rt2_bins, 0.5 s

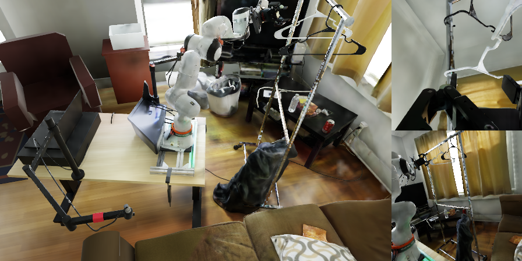R 572 311 1079, 63 -72 29, 45 4 -89, 63. Camera 138 -1131 1560, -4 72 -70, 100 5 0

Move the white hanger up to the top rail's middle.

0 128 128 128 127 129 128 65
